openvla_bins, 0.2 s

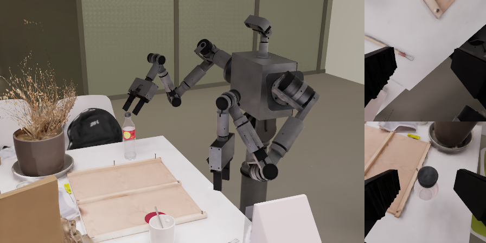R -253 -58 2109, -49 85 -17, -67 -25 70, 72. L 140 213 1529, 2 93 36, 41 -33 85, 72. Camera 928, 0 -94 -34

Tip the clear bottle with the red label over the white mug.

126 130 128 128 128 128 254 128 128 128 128 128 128 255
